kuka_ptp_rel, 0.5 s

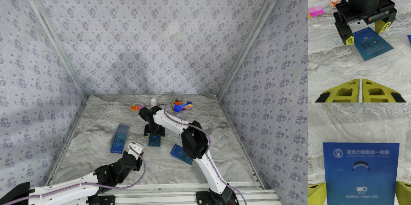R joints 42 136 118 -73 4 47, 345 -6 36, 3 -6 -100, -8 -99 6, 75. L joints -63 57 21 4 -28 -15, 211 81 115, 77 -42 -49, -50 -87 -3, 0. Camera -76 25 811, 68 -3 -73, -3 -100 1

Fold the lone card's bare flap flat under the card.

R: PTP_REL {A1 0.02, A2 -0.37, A3 -1.29, A4 -0.79, A5 -0.22, A6 9.20}
R: GRIP(64.4)
L: PTP_REL {A1 -0.46, A2 8.69, A3 0.49, A4 8.61, A5 1.35, A6 1.10}
L: GRIP(0.3)
